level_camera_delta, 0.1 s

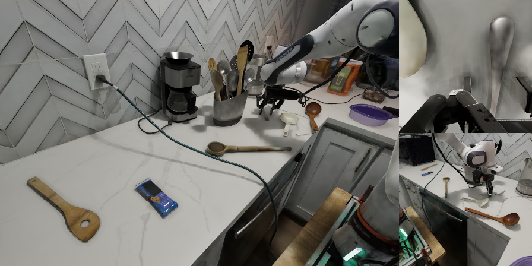R 379 457 935, 0 99 14, -100 -1 6, 47. Camera 468, 3 54 84, 100 -6 0

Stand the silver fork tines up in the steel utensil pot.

R502497497500501499501
